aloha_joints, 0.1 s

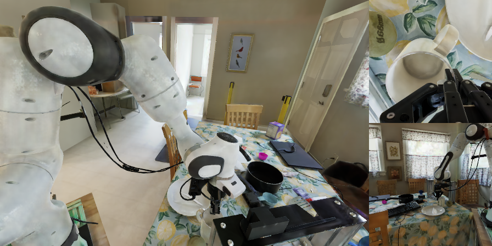R joints -20 17 -3 -133 2 151 27, 480 -203 85, 0 0 -100, 77 64 0, 5. Camera 101 -419 650, 61 68 -40, 76 -65 5
[-0.350, 0.298, -0.050, -2.326, 0.029, 2.628, 0.478, 0.06]

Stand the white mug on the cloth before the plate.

[-0.346, 0.206, -0.055, -2.322, 0.018, 2.531, 0.481, 0.00]
